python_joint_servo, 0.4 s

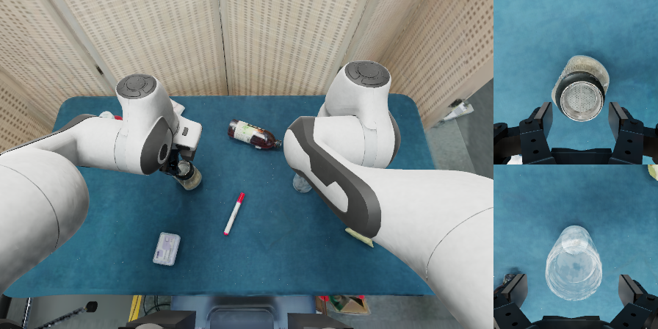R joints -17 -3 23 -135 2 132 49, 494 -201 211, 0 0 -100, -100 0 0, 85. L joints -4 3 -4 -135 0 138 47, 501 181 163, 0 0 -100, -98 18 0, 52. Camera 193 -20 870, 39 1 -92, 2 -100 0
right.servo_j([-0.299, -0.061, 0.395, -2.349, 0.036, 2.298, 0.851])
right.gripper.move(0.085)
left.servo_j([-0.071, 0.061, -0.061, -2.354, 0.007, 2.412, 0.823])
left.gripper.move(0.052)

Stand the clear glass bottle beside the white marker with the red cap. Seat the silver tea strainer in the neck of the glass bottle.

right.servo_j([-0.311, -0.055, 0.402, -2.342, 0.035, 2.290, 0.851])
left.servo_j([-0.071, 0.063, -0.061, -2.353, 0.007, 2.413, 0.824])
